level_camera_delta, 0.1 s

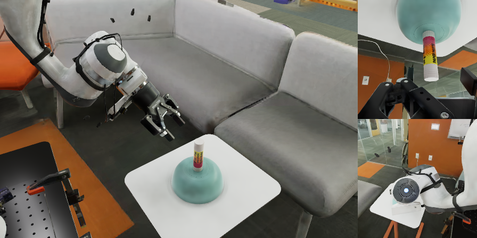R -7 546 648, 64 71 -29, 41 0 91, 70. Camera 744, 0 61 79, 100 0 0

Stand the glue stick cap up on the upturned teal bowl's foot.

done
